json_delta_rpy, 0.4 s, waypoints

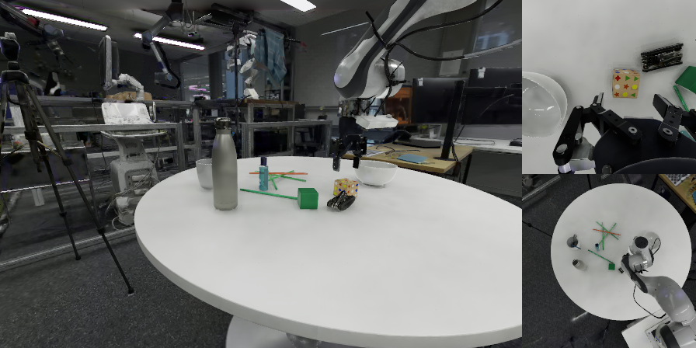R 637 -65 89, 0 0 -100, 6 100 0, 88. Camera 175 568 270, 81 -53 -26, -54 -84 1

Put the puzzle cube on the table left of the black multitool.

{"arm": {"position": {"x": -5.0, "y": 2.2, "z": -60.7}, "rotation": {"roll": -0.3, "pitch": 0.0, "yaw": -0.2}}}
